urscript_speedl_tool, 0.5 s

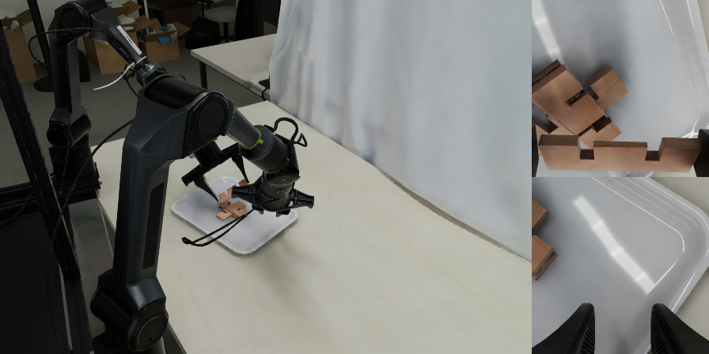R 10 581 760, -6 85 52, 99 12 -8, 27. L -84 587 855, 50 85 -16, 84 -44 30, 73. Camera 656, 0 55 84, 100 0 0

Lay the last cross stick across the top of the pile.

speedl(in_tool([-0.015, 0.020, 0.005, 0.07, 0.12, 0.69]), a=5) # right
rq_move(187) # right
speedl(in_tool([-0.001, -0.023, 0.023, 0.21, -0.07, -0.65]), a=5) # left
rq_move(171) # left
